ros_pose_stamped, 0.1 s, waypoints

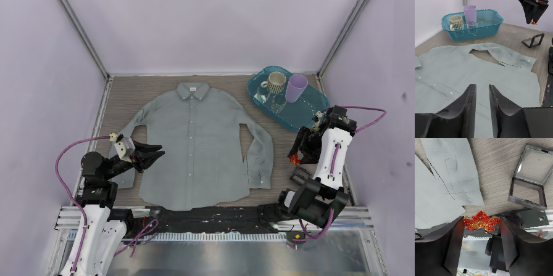R 165 -357 161, 22 16 -96, -51 -82 -25, 45. L 193 132 278, 40 -92 3, -92 -40 0, 16. Camera -158 -7 980, 47 -3 -88, -10 -99 -2
right_pose: {position: {x: 0.1653, y: -0.3566, z: 0.1607}, orientation: {x: -0.950, y: 0.278, z: -0.085, w: 0.109}}
right_gripper: {position: 0.0451}
left_pose: {position: {x: 0.1932, y: 0.1322, z: 0.2775}, orientation: {x: 0.582, y: -0.381, z: 0.600, w: 0.395}}
left_gripper: {position: 0.0161}

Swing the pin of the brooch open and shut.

right_pose: {position: {x: 0.1476, y: -0.3919, z: 0.1360}, orientation: {x: -0.951, y: 0.299, z: -0.055, w: 0.059}}
right_gripper: {position: 0.0202}
left_pose: {position: {x: 0.1985, y: 0.1416, z: 0.2817}, orientation: {x: 0.591, y: -0.367, z: 0.610, w: 0.379}}
left_gripper: {position: 0.0168}
